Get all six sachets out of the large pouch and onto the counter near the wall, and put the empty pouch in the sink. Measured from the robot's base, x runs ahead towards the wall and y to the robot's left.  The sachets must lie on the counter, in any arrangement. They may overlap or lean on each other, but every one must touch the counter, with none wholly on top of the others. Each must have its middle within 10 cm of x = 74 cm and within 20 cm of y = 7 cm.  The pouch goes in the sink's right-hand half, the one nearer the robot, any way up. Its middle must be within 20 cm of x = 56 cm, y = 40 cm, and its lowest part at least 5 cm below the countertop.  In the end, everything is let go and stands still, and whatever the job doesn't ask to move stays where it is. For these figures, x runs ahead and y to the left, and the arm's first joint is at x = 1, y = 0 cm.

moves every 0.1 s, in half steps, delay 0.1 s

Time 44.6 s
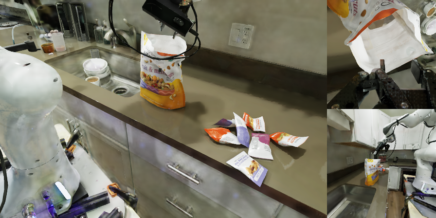C535 R505554435484576563415457531048e425468324

R556528506518486505500
R544520508512490503500
R538518510510490502500
R532514511509492500500
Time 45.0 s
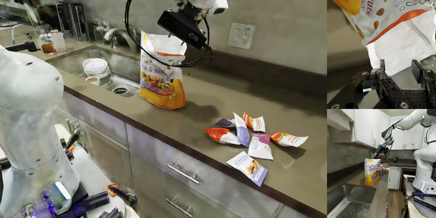C535 R511559434479571567415453524048e431468331

R530510512509492500500
R530510508509494500500
R526508508507494501500
R524506508507494501500
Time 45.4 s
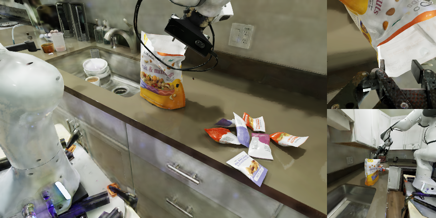C535 R515562434477569569415452521048e434468336

R522504509507494501500
R522504509509494500500
R521504507509494500500
R517500507506496499500
